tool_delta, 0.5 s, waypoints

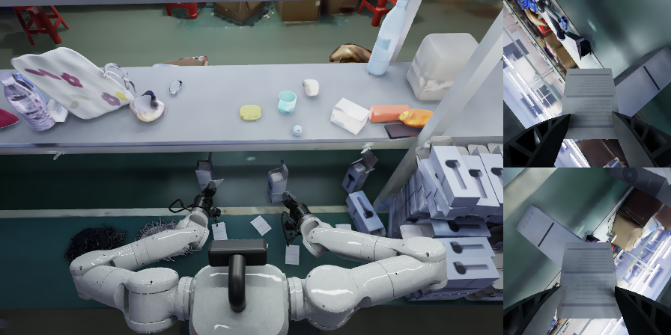R 133 1073 595, -34 40 85, -63 -77 11, 51. L -196 1070 648, 11 33 94, -58 79 -21, 51. Camera 1290, -1 82 57, 100 2 0

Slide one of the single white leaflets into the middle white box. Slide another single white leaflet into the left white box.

R464555505500487415460 L432470505499488585459
